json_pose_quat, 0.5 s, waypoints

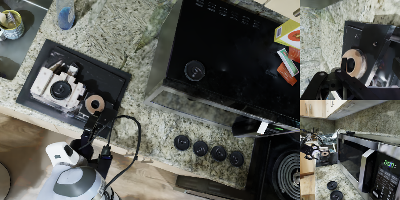R 585 156 82, 77 -39 -51, -52 10 -85, 74. Camera 452 208 1006, 21 -25 -95, -5 -97 24
{"arm": {"position": [0.585, 0.156, 0.082], "rotation": [0.228, -0.509, 0.706, -0.438], "gripper": 0.074}}

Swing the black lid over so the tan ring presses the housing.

{"arm": {"position": [0.587, 0.159, 0.078], "rotation": [0.228, -0.511, 0.705, -0.436]}}
